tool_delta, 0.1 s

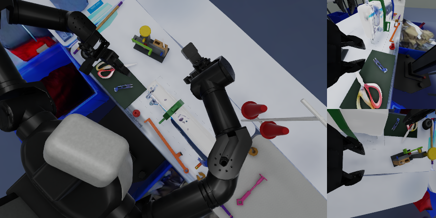R 138 934 234, -11 97 23, 77 -6 64, 61. L -192 999 249, 44 81 -38, -70 58 42, 37. Camera 1104, 0 100 7, 100 0 0

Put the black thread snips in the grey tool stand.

R500500500500500500501 L517502501485505521501
